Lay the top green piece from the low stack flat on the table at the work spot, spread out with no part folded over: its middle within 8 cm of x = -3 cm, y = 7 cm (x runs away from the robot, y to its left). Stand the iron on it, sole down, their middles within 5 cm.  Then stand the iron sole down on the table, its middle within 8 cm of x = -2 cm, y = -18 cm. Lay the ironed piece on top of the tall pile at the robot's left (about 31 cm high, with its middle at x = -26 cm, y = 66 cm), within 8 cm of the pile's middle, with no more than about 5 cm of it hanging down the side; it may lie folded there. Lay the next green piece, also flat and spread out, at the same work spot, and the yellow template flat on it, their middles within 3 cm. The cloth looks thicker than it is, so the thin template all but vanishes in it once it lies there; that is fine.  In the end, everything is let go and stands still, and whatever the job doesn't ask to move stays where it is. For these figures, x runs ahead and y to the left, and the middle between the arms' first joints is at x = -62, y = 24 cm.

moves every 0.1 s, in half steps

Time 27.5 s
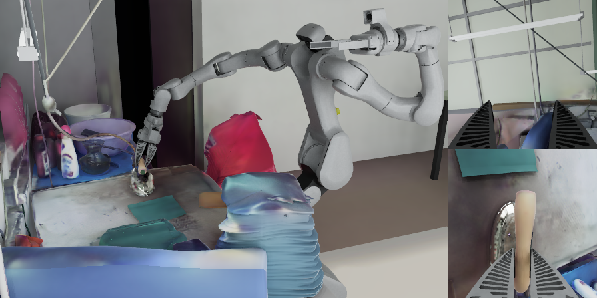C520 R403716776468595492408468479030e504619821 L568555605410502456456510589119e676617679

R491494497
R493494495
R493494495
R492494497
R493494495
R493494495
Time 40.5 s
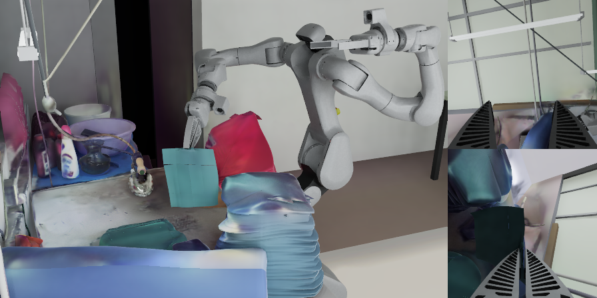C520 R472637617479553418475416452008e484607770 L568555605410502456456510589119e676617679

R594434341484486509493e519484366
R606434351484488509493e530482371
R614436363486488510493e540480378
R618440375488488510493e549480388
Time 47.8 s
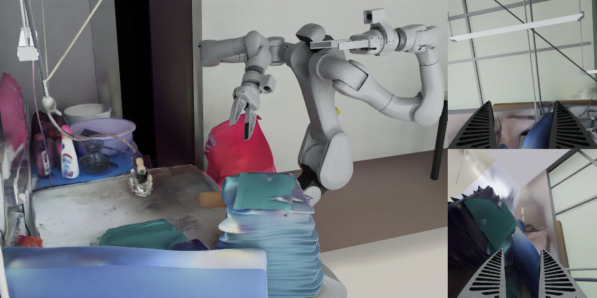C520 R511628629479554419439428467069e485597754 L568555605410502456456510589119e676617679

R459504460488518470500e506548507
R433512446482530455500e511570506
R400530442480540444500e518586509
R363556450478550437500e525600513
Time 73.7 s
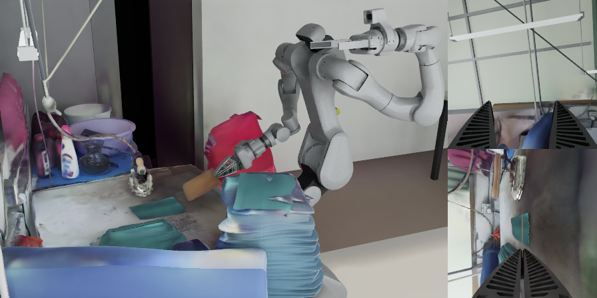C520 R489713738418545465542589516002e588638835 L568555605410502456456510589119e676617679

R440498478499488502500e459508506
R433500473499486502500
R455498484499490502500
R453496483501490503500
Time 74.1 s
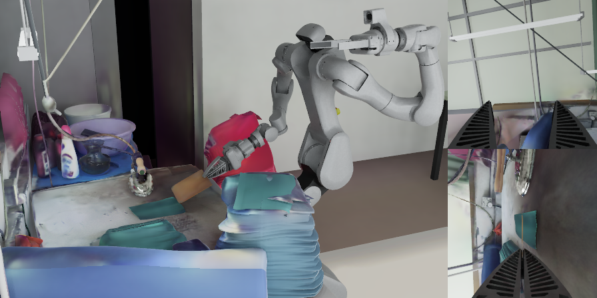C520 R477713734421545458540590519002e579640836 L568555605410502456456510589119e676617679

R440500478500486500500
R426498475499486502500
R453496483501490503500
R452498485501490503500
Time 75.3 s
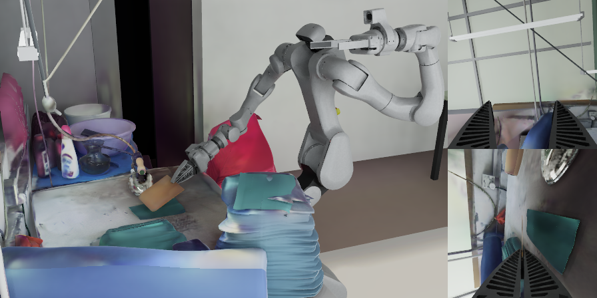C520 R445715723433544440534590528002e554644833 L568555605410502456456510589119e676617679

R467548486
R466552483499498502500
R474524489
R491520497
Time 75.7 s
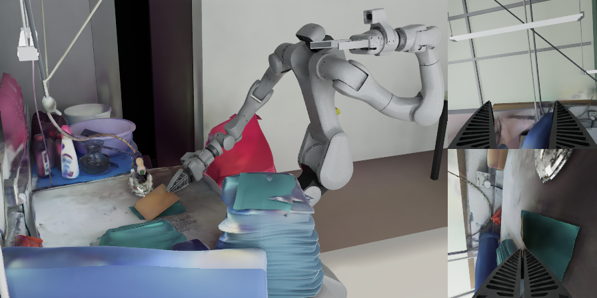C520 R441724721433543440533590528002e552649828 L568555605410502456456510589119e676617679

R503528503
R509530505
R507524505
R507522505
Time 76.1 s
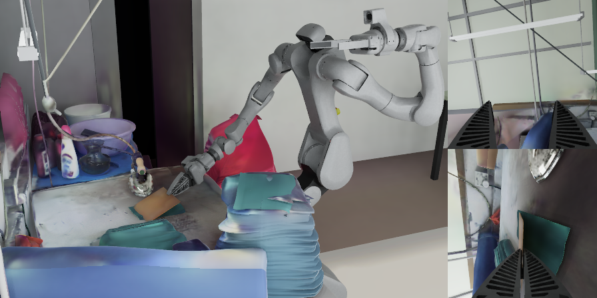C520 R442728722433542440532591528003e553651826 L568555605410502456456510589119e676617679

R505522504
R505522504
R506518502
R506516502
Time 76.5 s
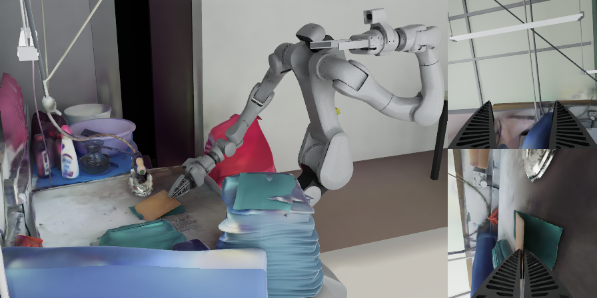C520 R442731722433542440532591528003e553652826 L568555605410502456456510589119e676617679

R506516502501498498504
R504516501
R504516501
R504512501
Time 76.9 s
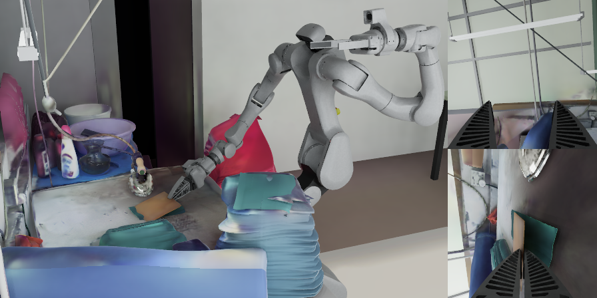C520 R442733723433543439532590528004e553652825 L568555605410502456456510589119e676617679

R504508501
R504506499
R504506499
R502504501
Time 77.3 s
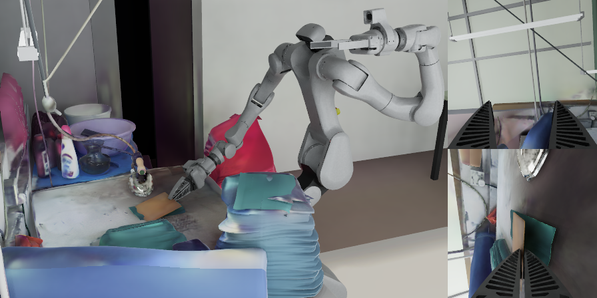C520 R443733723433543439533590528004e553652825 L568555605410502456456510589119e676617679

hold
hold
R504502501500500500521
R503502503500500500521
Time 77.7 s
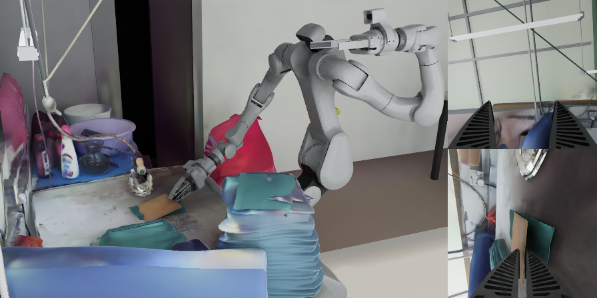C520 R443734723434543439533590528016e554652825 L568555605410502456456510589119e676617679

R510500512500500500513
R520500520
R527490525
R530484530
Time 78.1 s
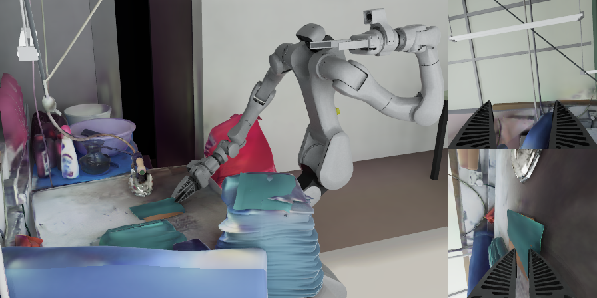C520 R448734726434544439533590529023e555648829 L568555605410502456456510589119e676617679

R534452536
R537422539
R545408540
R555410541
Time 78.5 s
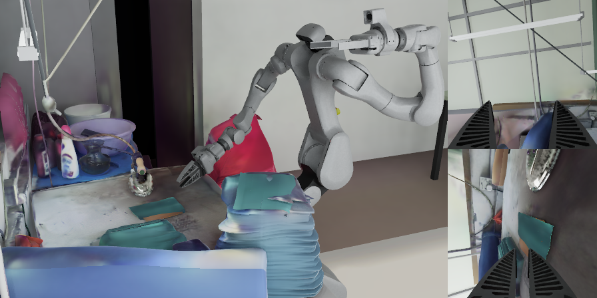C520 R453717734433542439532591527023e557636840 L568555605410502456456510589119e676617679

R542452526
R529496508e506478513
R506500502e510502502
R503496499
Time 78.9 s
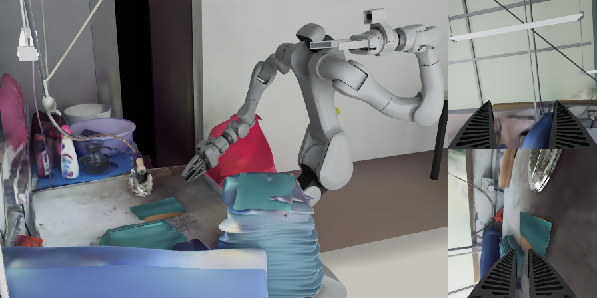C520 R458714736434544439533590529023e557628845 L568555605410502456456510589119e676617679

R501496498
R499494497
R497494497
R499496497
R499496497
R498496499
hold
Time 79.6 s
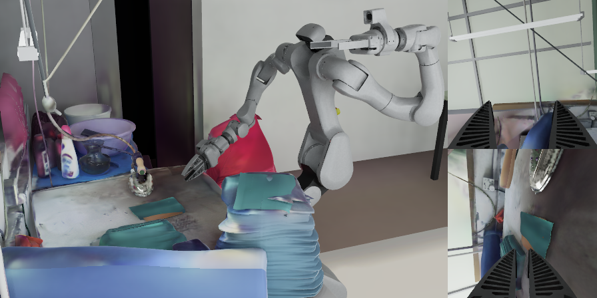C520 R457714736433543439533590528023e557628845 L568555605410502456456510589119e676617679

hold
hold
hold
hold
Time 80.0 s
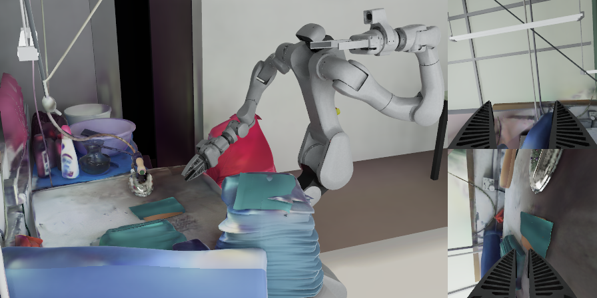C520 R458714736434543439533590528023e557628845 L568555605410502456456510589119e676617679

hold
hold
hold
hold
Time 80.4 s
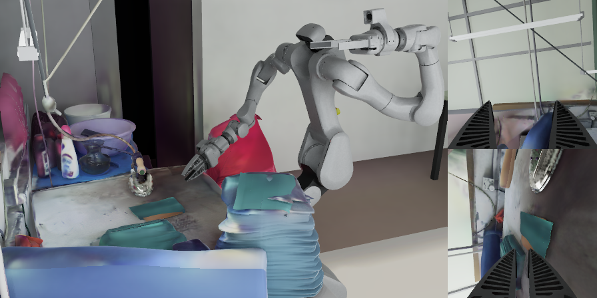C520 R458714736434543439533590528023e557628845 L568555605410502456456510589119e676617679

hold
hold
hold
hold
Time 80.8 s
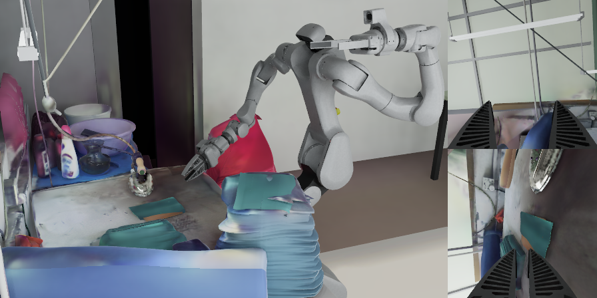C520 R458714736434543439533590528023e557628845 L568555605410502456456510589119e676617679

done
